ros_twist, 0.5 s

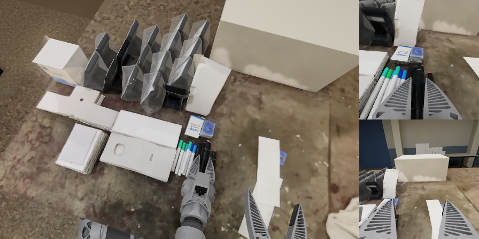R 329 -458 224, 87 -32 -37, -36 -93 -4, 119. L 463 -331 36, 72 -32 -61, -33 -94 9, 30. Camera 386 -205 710, 34 -7 -94, -8 -100 5

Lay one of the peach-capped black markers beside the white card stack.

right_twist: {linear: {x: 0.000, y: 0.000, z: 0.000}, angular: {x: 0.00, y: 0.00, z: 0.00}}
right_gripper: {position: 0.119}
left_twist: {linear: {x: -0.001, y: -0.002, z: -0.002}, angular: {x: 0.01, y: 0.00, z: -0.02}}
left_gripper: {position: 0.007}
